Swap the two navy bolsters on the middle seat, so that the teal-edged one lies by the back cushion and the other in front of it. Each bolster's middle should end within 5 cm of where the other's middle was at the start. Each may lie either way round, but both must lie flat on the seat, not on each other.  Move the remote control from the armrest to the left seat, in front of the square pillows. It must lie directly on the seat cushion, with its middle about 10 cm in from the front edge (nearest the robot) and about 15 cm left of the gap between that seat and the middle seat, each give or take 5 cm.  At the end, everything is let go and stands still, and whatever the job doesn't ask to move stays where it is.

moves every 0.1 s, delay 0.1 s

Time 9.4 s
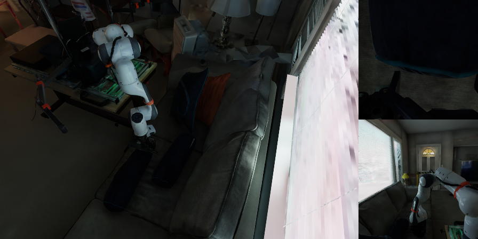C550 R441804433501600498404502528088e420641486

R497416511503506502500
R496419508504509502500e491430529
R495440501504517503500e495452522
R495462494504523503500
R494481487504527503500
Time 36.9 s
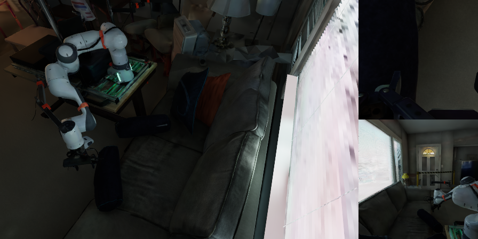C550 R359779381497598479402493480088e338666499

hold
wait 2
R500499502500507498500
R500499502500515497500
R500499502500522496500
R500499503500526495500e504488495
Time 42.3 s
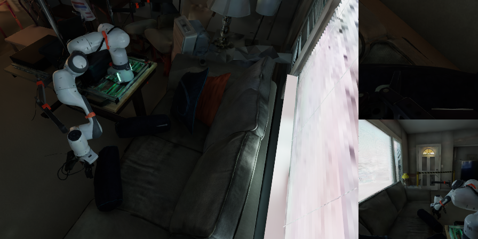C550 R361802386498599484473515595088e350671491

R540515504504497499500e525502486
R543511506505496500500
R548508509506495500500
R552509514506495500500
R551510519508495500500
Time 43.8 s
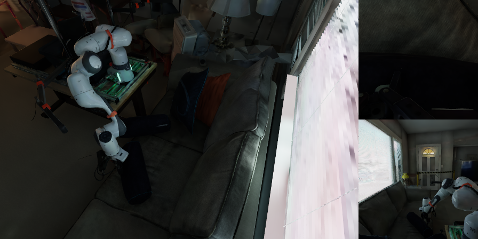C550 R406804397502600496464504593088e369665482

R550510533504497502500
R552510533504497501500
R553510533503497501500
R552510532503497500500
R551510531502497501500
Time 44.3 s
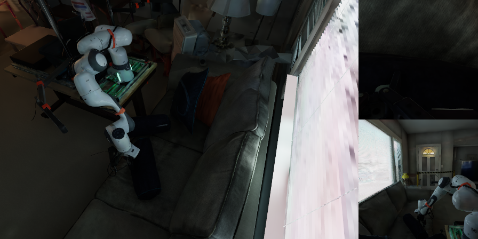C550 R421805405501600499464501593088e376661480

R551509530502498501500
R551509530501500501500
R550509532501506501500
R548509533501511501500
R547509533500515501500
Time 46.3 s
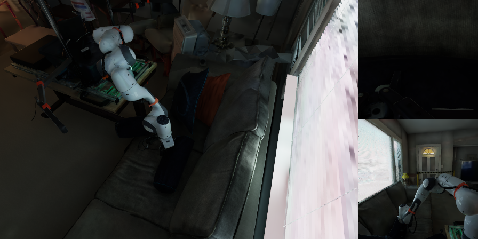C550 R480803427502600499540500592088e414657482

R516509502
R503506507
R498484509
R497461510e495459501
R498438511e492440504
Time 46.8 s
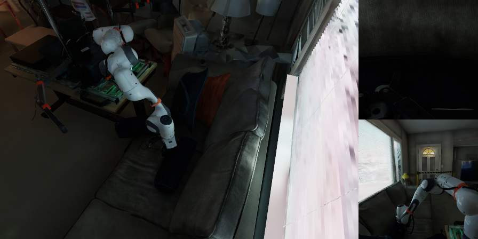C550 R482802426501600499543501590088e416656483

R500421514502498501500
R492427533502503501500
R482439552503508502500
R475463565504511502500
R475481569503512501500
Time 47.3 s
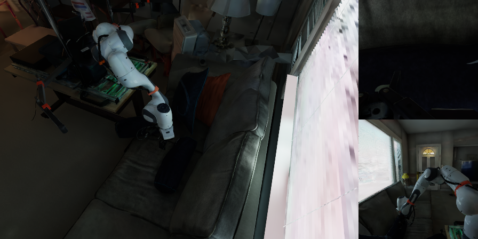C550 R480779429501600498550502587088e413636485

R476492566503512500500
R484497551502509501500
R486497546501508501500e508475515
R488496544500509501500
R488495547500510502500
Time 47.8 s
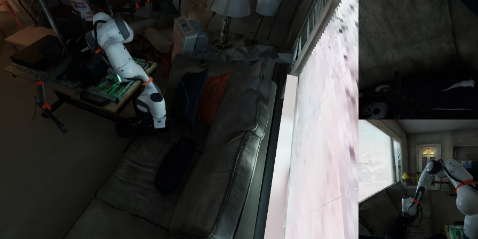C550 R469776447501600501565499576088e410622490

R493495541500507502500
R493494542501507503500
R492494543501508503500
R489495547502509503500
R493496539502506503500
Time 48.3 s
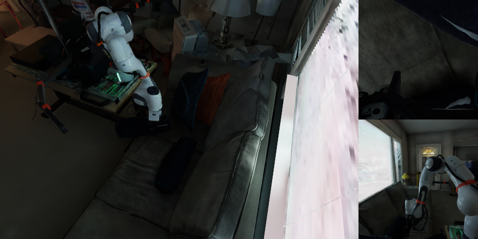C550 R462776461500600502577499564088e413615495

R492497540504506505500
R491497541506508507500
R490497544507509508500
R487497548508509510500
R486496550508508511500
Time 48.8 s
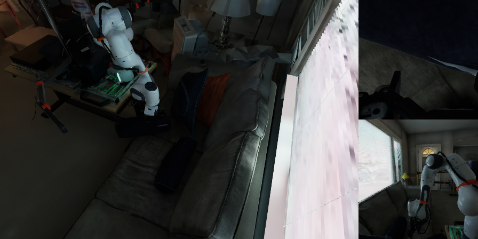C550 R455775475495600509586500550088e413611498

R487495550508508512500
R487495550508508512500
R487495550507508512500
R487495549507507511500
R491495539505504509500
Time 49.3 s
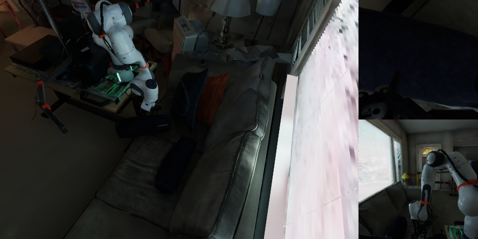C550 R447775491486597519594507535088e414607502

R493495534504503508500e512493512
R495495529502502507500
R496496526501501506500
R498496523501500506500
R500497520500499504500
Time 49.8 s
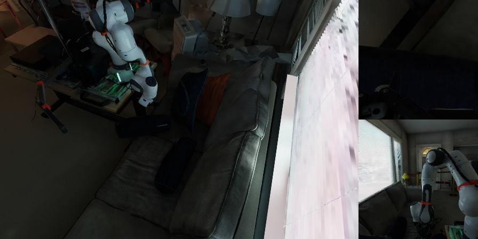C550 R441774502481595524596513525088e416605505

R501498516500499503500
R502499513500498503500
R504499512500498502500
R505500511
R505500511501498501500
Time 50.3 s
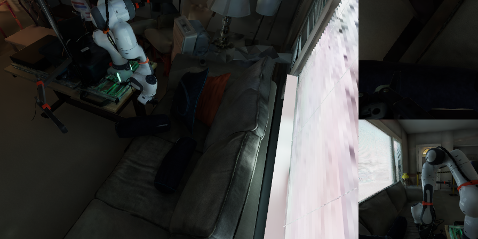C550 R438773507479594525597517520088e418604507

R506500509501497501500
R507500506501496501500
R509500504500495501500
R509500503500495500500
R509501503500495500500
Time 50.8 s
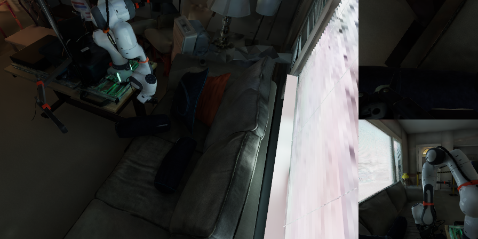C550 R437773509478594525597518518088e418603507

R509501503501495500500
R508501503501495500500
R507501501501496500500
R505501500501497500500
R502501498
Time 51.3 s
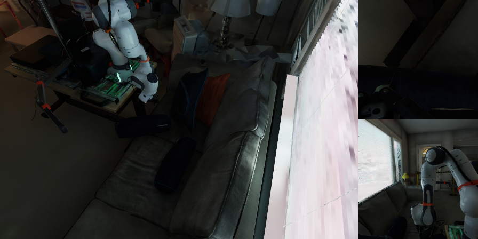C550 R439773510478594525596517521088e419603508

R499501498
R498502499
R498502500
R499502501
R499502501
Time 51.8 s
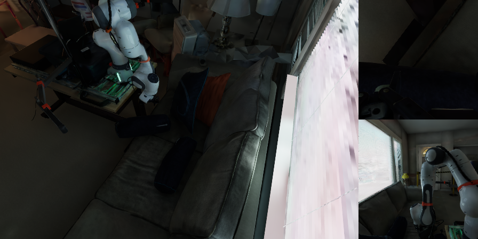C550 R440773510477594524596518523088e420603508

R500502501
hold
hold
hold
hold
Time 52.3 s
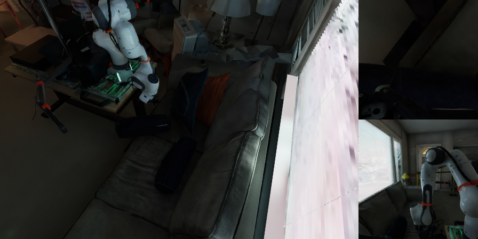C550 R439773510477594525596518523088e419604507

hold
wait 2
R505513502499498500500
R511527505500497500500
R513531506499496500500
R513542505
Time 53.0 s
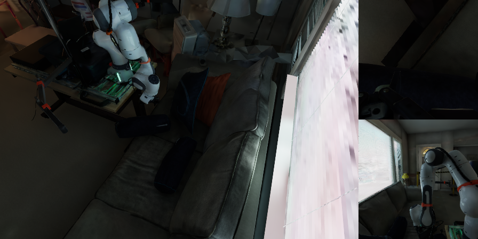C550 R440776511476594525595517525088e421606506

R511549503
R508547501
R505548499
R503547497
R503542491
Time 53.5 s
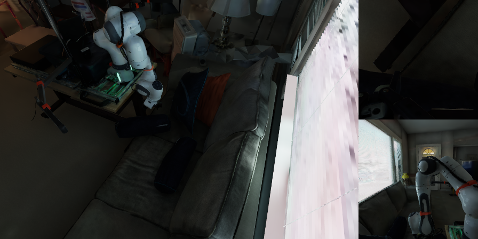C550 R443790513475593526595517528088e430619501

R504537487
R509526476496504500500
R514517467495508500500
R517512460493514500500
R517509457491518499500
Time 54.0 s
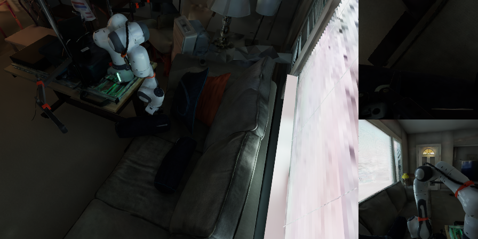C550 R446800507477594525596518524088e434629497

R516509454490521498500
R514510453489522498500
R512511454489521497500e505511499
R509511455490519496500
R505508464493514497500
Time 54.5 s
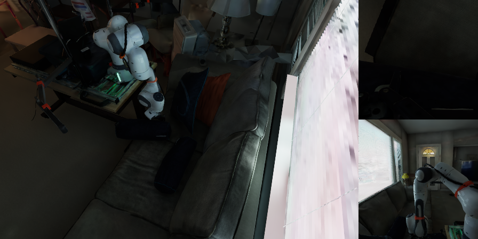C550 R452802491483597519599517500088e433631496

R502505472495509498500
R501501490497506499500
R501497504497504499500
R487496514501503500500
R473495520503502500500
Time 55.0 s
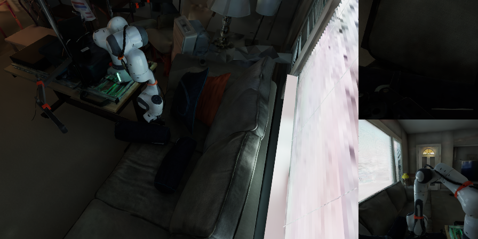C550 R452803485486598517598515492088e431633494

R472494518503502500500
R464493515504501500500
R463491512505501499500
R463490511505500499500
R473489508503500499500e483488496
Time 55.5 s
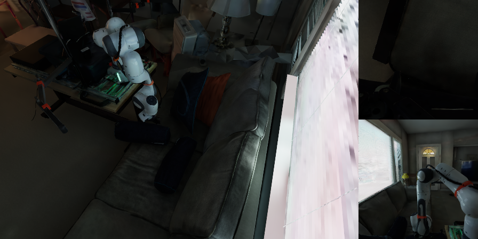C550 R441804490485596523598518491088e427633492

R478489508503499499500
R483488508
R484488508502499500500
R485489508
R485489506502500500500
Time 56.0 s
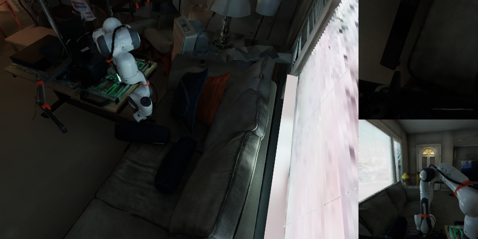C550 R434803492485595528598517492088e421632489

R486489505
R486489505
R486489505502500500500
R487489505
R490489504
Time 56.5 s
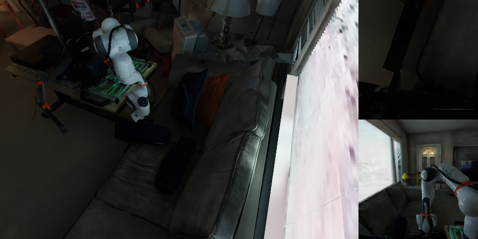C550 R430803494486594530598517492088e418632488

R493489503
R495489503
R496489503
R497490503
R497493502
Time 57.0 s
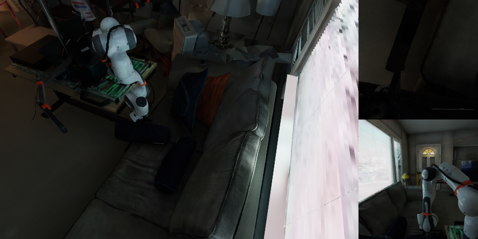C550 R428802494486594531598517492088e417631488

R498496501
hold
hold
R500503499
R500503499
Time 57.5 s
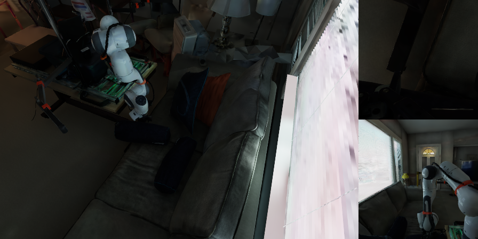C550 R427800495486594531598517493088e416629489

R500503499
R500503499
R500503499
R500503499
R500503499
R497503489
R495503479500501501500
R491502469500498499500
R489502463501494496500
R486501460502489492500
R485500459503486490500
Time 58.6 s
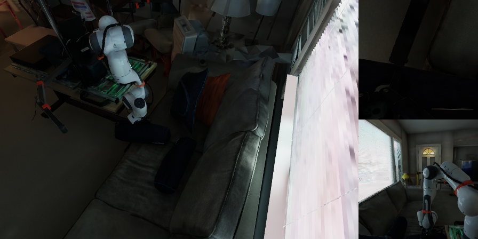C550 R425800486485594530598517496088e412629488

R486503455500484489500
R488506452497482488500
R492509451495481488500
R497512452494481488500
R502515451492480489500
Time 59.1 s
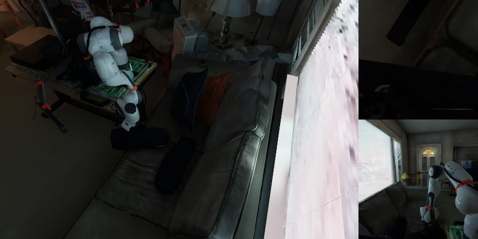C550 R417799471489596526598506517088e400630485

R506517450491479489500e489522491
R510518448490479489500
R512519447489479489500
R513519446488478490500
R514519446488478491500
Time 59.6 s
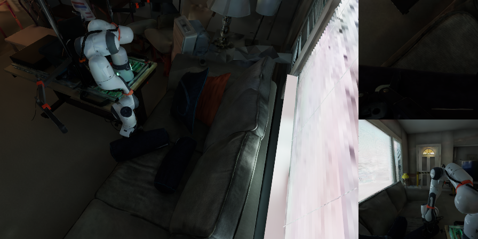C550 R417801455493599516591499542088e395634483

R516518447488478492500
R518518447488479492500
R522515447490479493500
R524513448493479494500
R527511452495481495500
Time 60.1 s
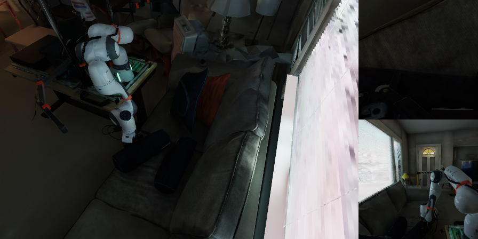C550 R419804439496600503575500566088e394640481

R527509458497483496500
R527507467499489497500
R526506474499494497500
R517503487499498497500
R508501497500499497500
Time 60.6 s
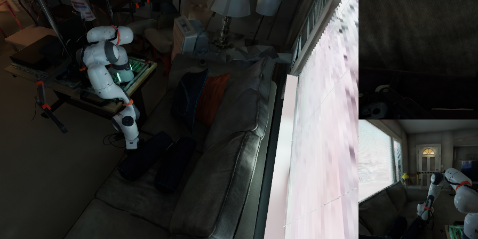C550 R425805426497600500563501577088e392645480

R503482505500500497500
R501463508500500497500
R504440508500499497500
R507420508
R516426501500499498500e499439520
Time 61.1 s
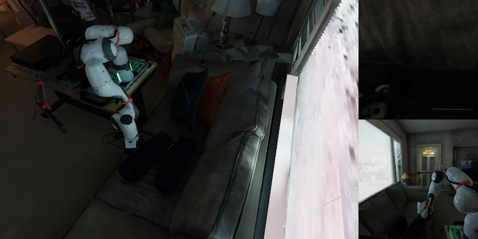C550 R426798425500600499564501577088e391641481

R525440496500499499500e507453516
R533456492499499499500
R540475488499499498500
R543488483
R543496476499500498500
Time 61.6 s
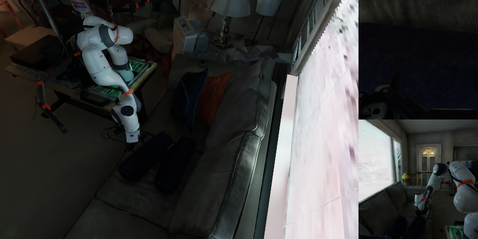C550 R434779419501600496563503578088e391628485

R536500478
R538504475498501497500
R540507473498501497500
R543507471498502497500
R539507475499502497500
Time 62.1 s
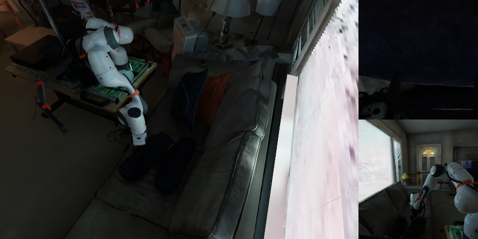C550 R445777411501600493562505579088e397631484

R537506477499502497500
R533506480499502497500
R530506482500502497500
R527506485500502497500
R525505487500502497500
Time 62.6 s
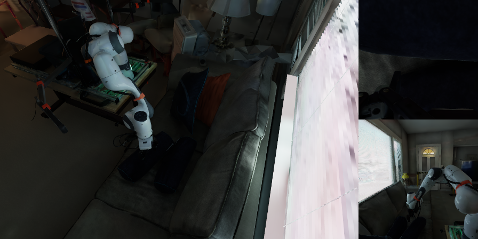C550 R454777403502599490562506578088e401637482

R523505490500502497500
R521505492
R520504493
R519504494
R519504494
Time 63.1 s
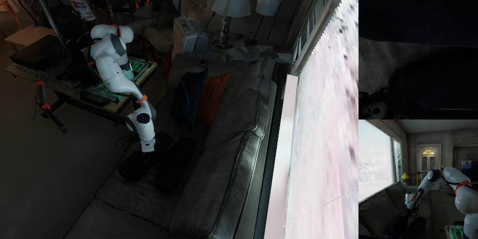C550 R458778400503599489563507578088e404641482

R518504496
R516504498e512507500
R514504500
R512504501
R509503500
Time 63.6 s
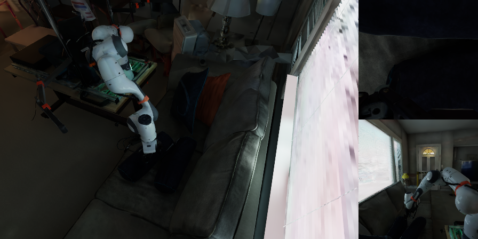C550 R461778398504599489564506577088e405642482

R508504500
R507503500
R505503500
R503501500
hold
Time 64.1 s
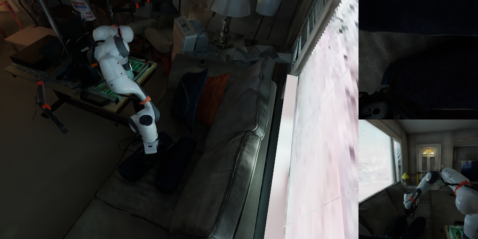C550 R463779399505599490564505577088e407643482

hold
hold
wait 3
R494511494498502499500
R488523488497505499500
R488537487497505498500
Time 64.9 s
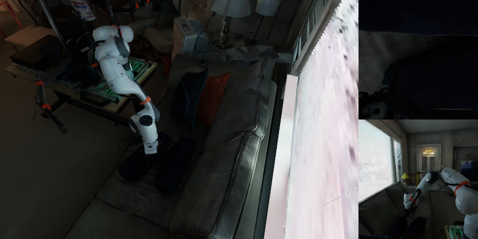C550 R462779398504599490564505577088e407645482

R493547489498504498500
R500553493498503498500
R505554494
R502546497
R498537500
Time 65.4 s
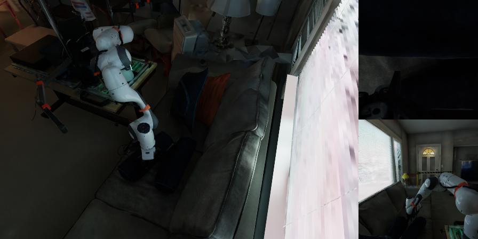C550 R458795397505599489567505574088e407656480

R493519503
R489504505
R486492508
R483486514
R480483520
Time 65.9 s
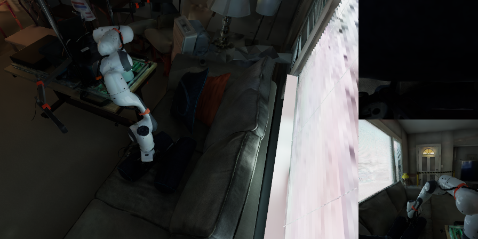C550 R456802398506599487567506574088e407661480

R477481524
R475480527
R474481529
R474481530
R476482530
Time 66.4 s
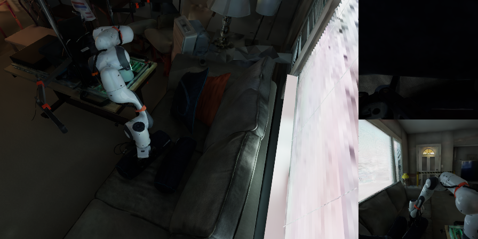C550 R450799402506599487566506575088e405654480

R480481528
R483481526
R491478518
R498476512
R505466505
